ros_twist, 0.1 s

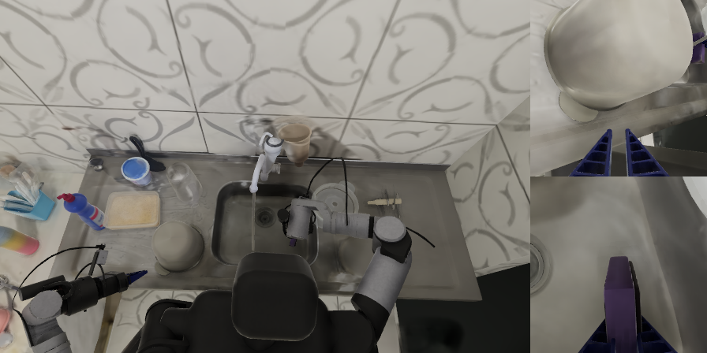R 390 -136 -9, 29 -9 -95, -28 -96 1, 17. L 172 390 116, 52 -60 -61, -12 -76 64, 14. Camera 0 1 1128, 48 0 -88, 4 -100 2

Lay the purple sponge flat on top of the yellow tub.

right_twist: {linear: {x: -0.034, y: 0.047, z: 0.159}, angular: {x: 0.00, y: 0.00, z: 0.00}}
right_gripper: {position: 0.012}
left_twist: {linear: {x: 0.000, y: 0.000, z: 0.000}, angular: {x: 0.00, y: 0.00, z: 0.00}}
left_gripper: {position: 0.015}
